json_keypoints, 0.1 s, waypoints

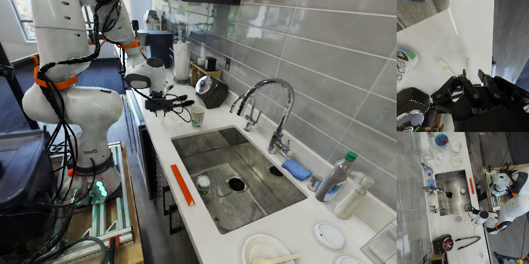R 315 371 241, 10 32 -94, -96 29 -1, 43. Camera 123 -592 803, 34 75 -57, 93 -37 6
{"arm": {"points": [302.1, 332.2, 354.2, 344.7, 362.1, 241.7, 284.7, 380.0, 241.1]}}

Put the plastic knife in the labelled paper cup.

{"arm": {"points": [311.7, 334.2, 323.3, 352.2, 366.3, 210.7, 292.4, 382.1, 210.6]}}
